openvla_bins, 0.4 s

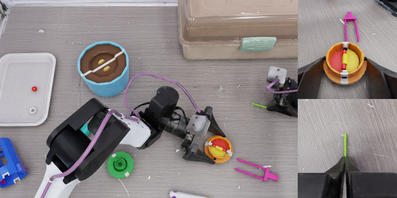R 348 21 901, -64 7 77, 35 -86 37, 3. L 182 131 851, 91 41 -11, -42 83 -37, 76. Camera 856, -4 -42 -90

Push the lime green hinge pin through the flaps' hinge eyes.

109 185 90 129 133 139 0 128 128 128 128 128 128 180
